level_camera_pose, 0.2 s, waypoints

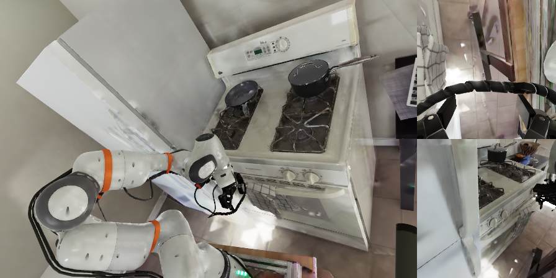R -331 769 482, -13 96 -23, -47 -26 -84, 87. Camera 735, -36 59 72, 85 53 0
R417692371487596477453474416087

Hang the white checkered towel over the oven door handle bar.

done
